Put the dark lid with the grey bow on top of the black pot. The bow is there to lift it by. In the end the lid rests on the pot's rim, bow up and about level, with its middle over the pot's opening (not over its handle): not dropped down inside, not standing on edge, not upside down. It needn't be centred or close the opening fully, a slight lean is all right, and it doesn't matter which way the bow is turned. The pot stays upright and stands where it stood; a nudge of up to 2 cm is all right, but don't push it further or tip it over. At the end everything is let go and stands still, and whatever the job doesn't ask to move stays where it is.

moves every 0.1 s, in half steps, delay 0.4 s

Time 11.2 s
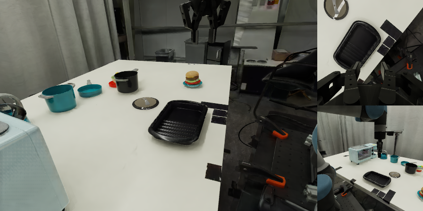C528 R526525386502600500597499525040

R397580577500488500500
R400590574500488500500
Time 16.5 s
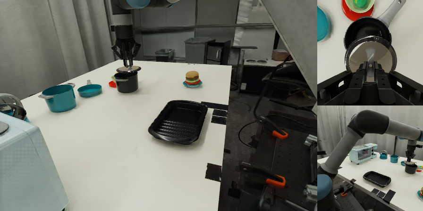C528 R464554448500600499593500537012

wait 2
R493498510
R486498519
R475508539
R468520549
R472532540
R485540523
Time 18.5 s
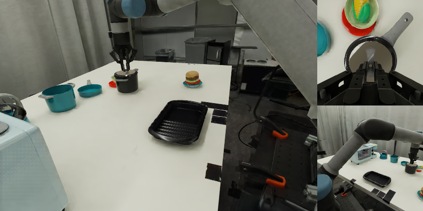C528 R458561457500600500593500537012

hold
R500502500500500500540
R500500500500500500540
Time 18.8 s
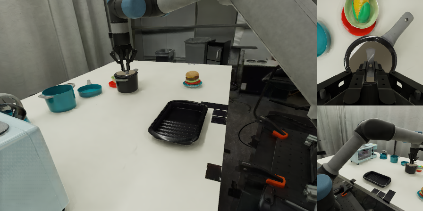C528 R458562457500600500593500537012

R498500499500500500540
R500500500500500500540
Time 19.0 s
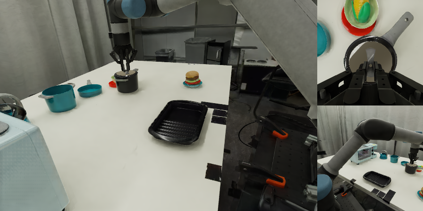C528 R458562457500600500593500537012

R500484500500500500540
R500466500500500500536
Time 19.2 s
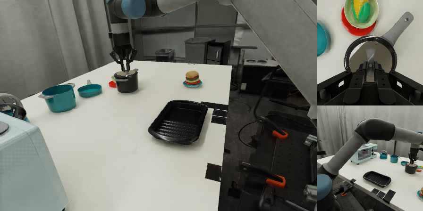C528 R458562457500600500593500537018

R498430499502500501522
R498404499502500501510
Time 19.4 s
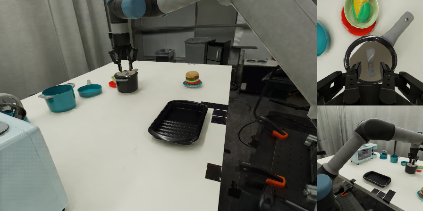C528 R458562457500600499593500537050

R498408501
R499428502
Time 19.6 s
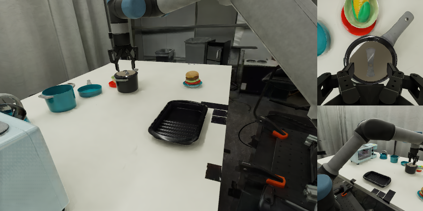C528 R459560457501600499593500537075

R500460500
R500476500
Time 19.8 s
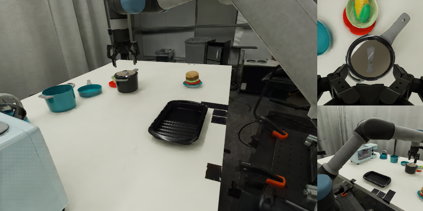C528 R458553457501600499593500537085

R500488500
R499490502
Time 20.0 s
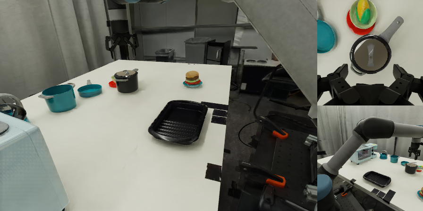C528 R458547457501600499593500537085

R500490500
R500490500
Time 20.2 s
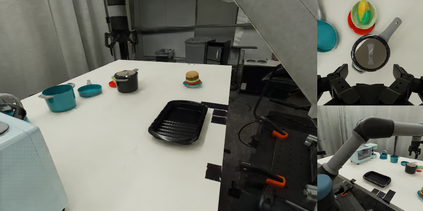C528 R458546457501600499593500537085

R500494500
hold
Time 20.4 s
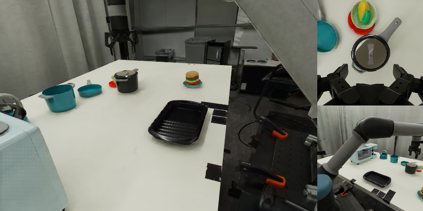C528 R458546457501600499593500537085

hold
hold
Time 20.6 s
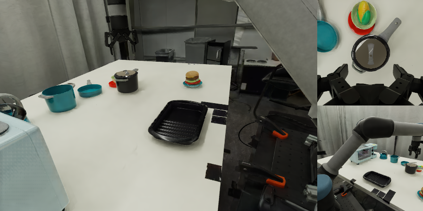C528 R458545457500600500593500537085

hold
hold
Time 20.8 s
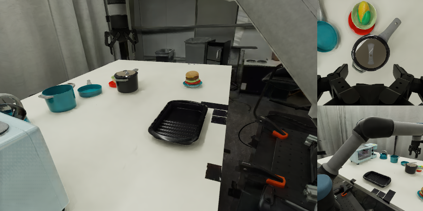C528 R458545457500600500593500537085

hold
hold
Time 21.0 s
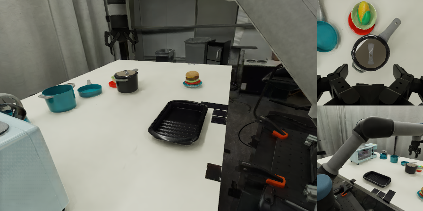C528 R458545457500600500593500537085

hold
hold
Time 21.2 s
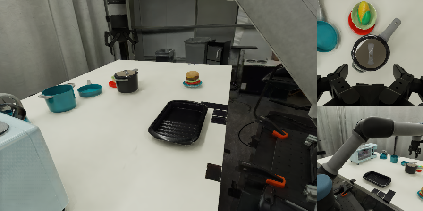C528 R458545457500600500593500537085

hold
hold
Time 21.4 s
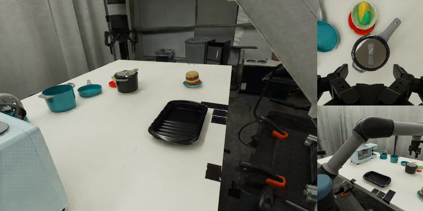C528 R458545457500600500593500537085

hold
hold
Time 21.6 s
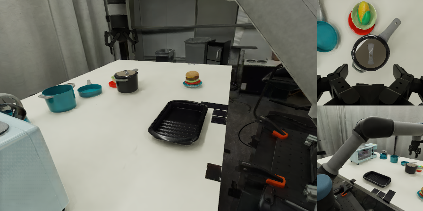C528 R458545457500600500593500537085

done
